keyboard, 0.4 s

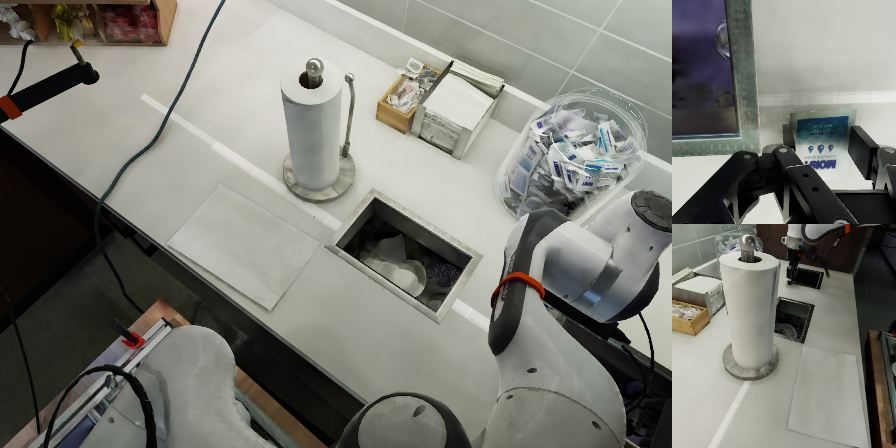R 421 820 262, -1 100 0, -78 -1 62, 45. Camera 853, 1 89 46, 100 -1 0

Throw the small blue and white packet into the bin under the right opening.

> d6 r7 s12 x39
